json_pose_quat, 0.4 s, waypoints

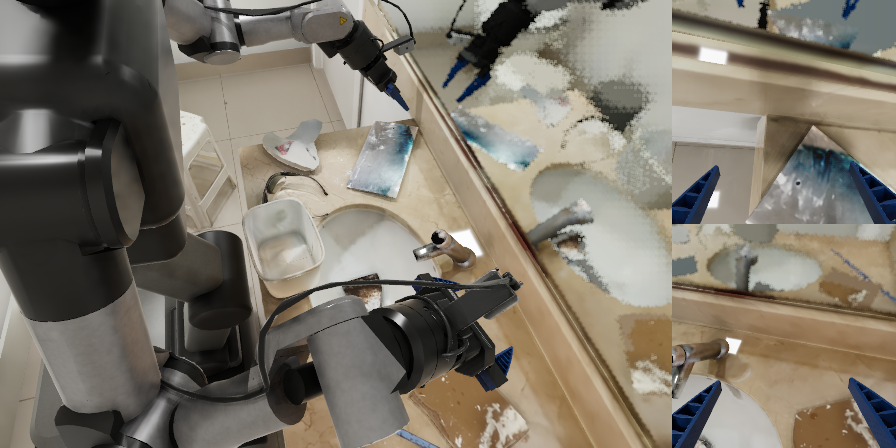R 435 -324 210, 79 20 -58, 24 -97 -1, 101. L 557 327 79, 61 -16 -78, 8 -96 27, 101. Camera 179 -461 740, 15 54 -83, 97 -25 1
{"right": {"position": [0.435, -0.324, 0.210], "rotation": [0.060, -0.882, -0.106, -0.456], "gripper": 0.101}, "left": {"position": [0.557, 0.327, 0.079], "rotation": [0.114, 0.939, 0.082, 0.315], "gripper": 0.101}}

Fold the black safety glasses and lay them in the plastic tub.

{"left": {"position": [0.565, 0.326, 0.063], "rotation": [0.115, 0.939, 0.083, 0.313], "gripper": 0.045}}
